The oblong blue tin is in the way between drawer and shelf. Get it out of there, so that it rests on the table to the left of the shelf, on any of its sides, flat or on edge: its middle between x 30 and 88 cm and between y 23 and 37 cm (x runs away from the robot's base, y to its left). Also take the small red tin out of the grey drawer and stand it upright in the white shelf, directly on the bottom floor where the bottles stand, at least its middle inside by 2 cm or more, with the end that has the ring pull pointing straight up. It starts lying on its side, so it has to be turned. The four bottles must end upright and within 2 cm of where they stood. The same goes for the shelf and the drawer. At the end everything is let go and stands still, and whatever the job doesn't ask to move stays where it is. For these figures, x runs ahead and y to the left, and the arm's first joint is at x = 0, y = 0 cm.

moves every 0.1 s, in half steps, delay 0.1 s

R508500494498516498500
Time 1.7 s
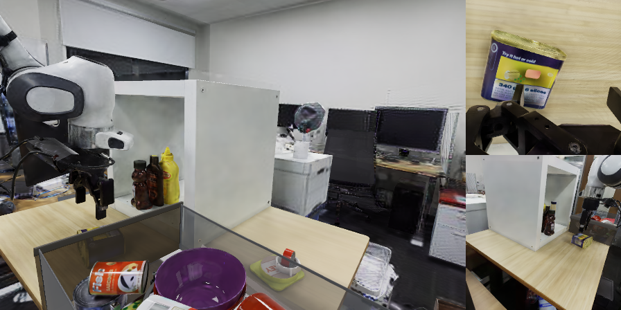C512 R417570392487599509418485555088e369429316

R518502489498530494500
R525502483496544492493
R531502477496548490493
R533502475495552488491
R535500472495552488500
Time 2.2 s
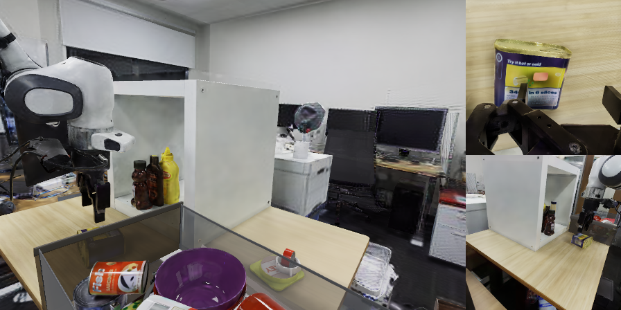C512 R421571390492599509433488573080e369429316

R533498475495552488493
R531496475495552488500
R529496475497552488492
R529494475497552488500
R529496475497552486494
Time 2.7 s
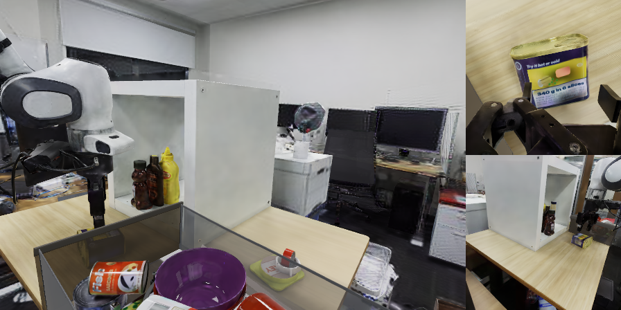C512 R427572386500600507460493591069e369429316

R529494475495552486500
R527496475495552488494
R527498475497554488500
R529500477497554488494
R529502475497552488500
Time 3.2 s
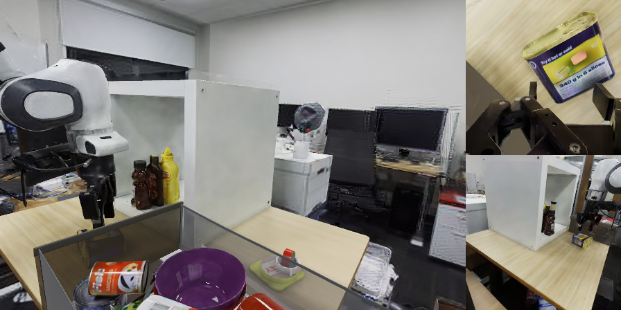C512 R432573382507600502492498600062e369429316

R529506477495552488500
R529508479495552488500
R531510481495552488495
R531512483498552490495
R526508491500538492500
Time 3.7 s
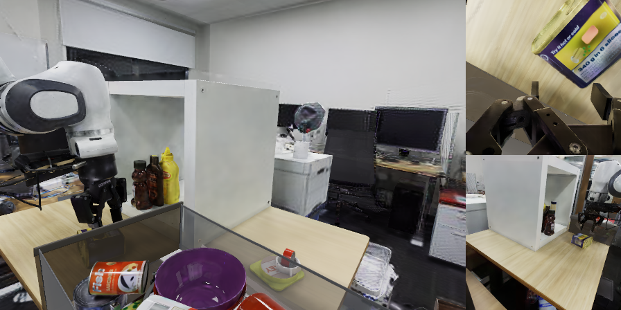C512 R436574377513599496524501597055e370429316

R528508493500534492500
R526506495498532492500
R526506495498532492500
R526506495498532494495
R526506495498532494495
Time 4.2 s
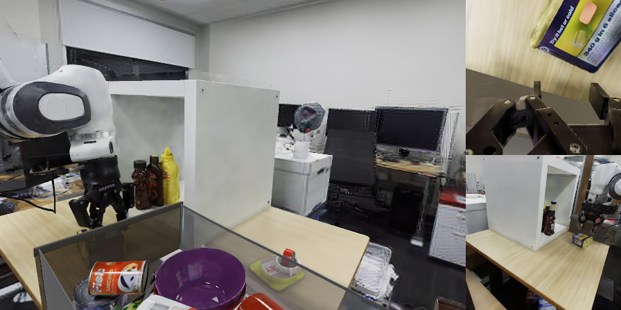C512 R439575375516598492544500590054e372430318

R526506493496532494500
R524504493496526496500
R518502495496518498500
R514500495496510498500
R510500496494506498500
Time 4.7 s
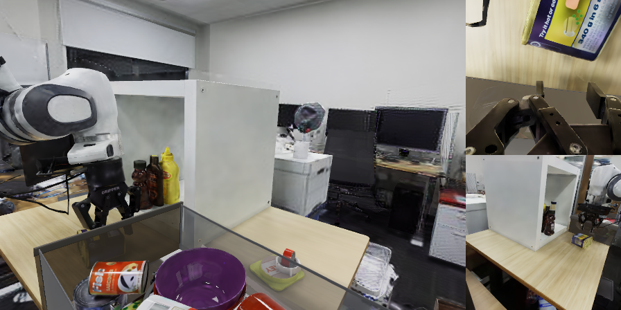C512 R442576374517598490556499583050e374430319

R508498496494504498500
R508498498
R508498498
R506498500
R504500500
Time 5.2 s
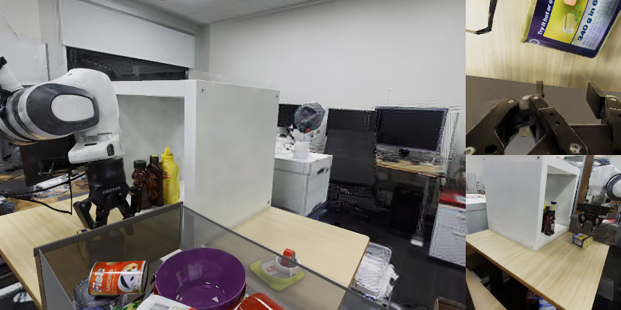C512 R443576373517598488557500582050e375430319

hold
hold
hold
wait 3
R498524500
R496550502
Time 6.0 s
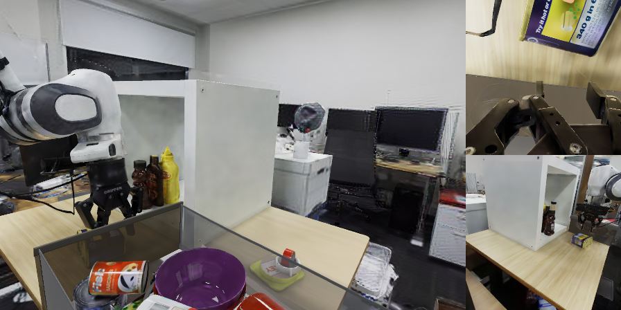C512 R443577373517598486558501582050e377431321

R496566504
R498574508
R487556519510500508500
R477536529515500513500
R456518544515500513500
